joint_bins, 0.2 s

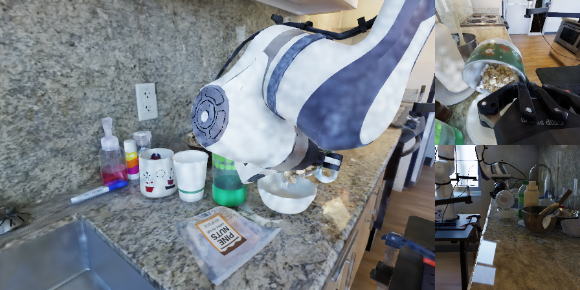R joints -6 12 29 -143 -57 95 -20, 356 -66 133, -11 -91 -40, -99 12 0, 6. Camera 207 445 330, 62 -72 -32, -76 -65 0

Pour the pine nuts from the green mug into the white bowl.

133 140 127 135 126 114 134 1
